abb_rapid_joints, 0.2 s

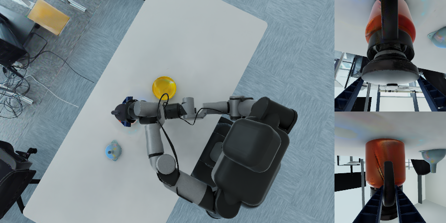R joints -21 -10 27 -82 162 -17 -96, 518 50 112, 79 53 -32, -56 83 0, 21. L joints -96 23 -83 -53 -119 -73 4, 603 93 205, 51 24 -83, -44 90 -1, 96. Camera 328 79 1453, 5 -9 -99, -87 -49 0
T_ROB_R: MoveAbsJ [-21.1,-9.7,27.0,-81.7,162.0,-16.6,-96.4], vmax, fine, tool0;
T_ROB_R: g_MoveTo 21.5;
T_ROB_L: MoveAbsJ [-95.7,23.1,-83.4,-53.2,-118.9,-72.5,3.6], vmax, fine, tool0;
T_ROB_L: g_MoveTo 95.9;

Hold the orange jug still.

T_ROB_R: g_MoveTo 0.0;
T_ROB_L: MoveAbsJ [-95.3,22.8,-83.6,-52.9,-119.0,-72.3,3.4], vmax, fine, tool0;
T_ROB_L: g_MoveTo 75.4;
